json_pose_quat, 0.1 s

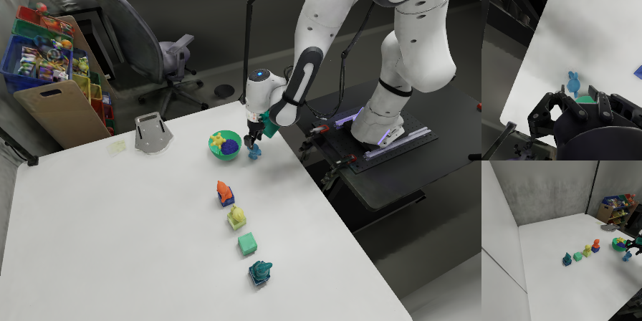R 440 -183 104, -2 0 -100, 87 50 -2, 62. Camera 774 399 894, -24 -54 -81, -91 41 0
{"arm": {"position": [0.440, -0.183, 0.104], "rotation": [0.007, -0.502, -0.865, 0.005], "gripper": 0.062}}

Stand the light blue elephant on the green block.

{"arm": {"position": [0.442, -0.186, 0.073], "rotation": [0.001, -0.500, -0.866, 0.004]}}
